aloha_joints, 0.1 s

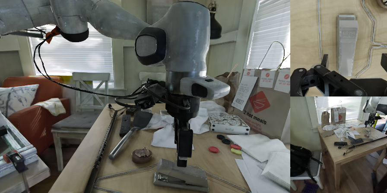R joints -13 71 -66 -95 72 115 -37, 600 287 85, 1 0 -100, -48 88 0, 88. Camera 712 -23 327, -56 78 -27, 81 59 1
[-0.226, 1.240, -1.147, -1.657, 1.259, 2.008, -0.654, 0.99]

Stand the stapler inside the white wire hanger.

[-0.218, 1.229, -1.154, -1.668, 1.250, 1.999, -0.648, 1.00]
